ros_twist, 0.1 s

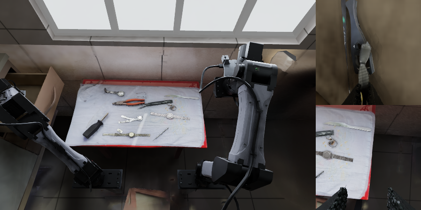R 272 -270 314, 44 2 -90, 3 -100 0, 43. L 309 687 50, 4 54 -84, 27 -82 -51, 9. Camera -117 -25 856, 51 -1 -86, 0 -100 1

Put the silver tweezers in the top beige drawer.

right_twist: {linear: {x: 0.000, y: 0.000, z: 0.000}, angular: {x: 0.00, y: 0.00, z: 0.00}}
right_gripper: {position: 0.044}
left_twist: {linear: {x: 0.002, y: -0.001, z: 0.003}, angular: {x: 0.00, y: 0.00, z: 0.00}}
left_gripper: {position: 0.000}
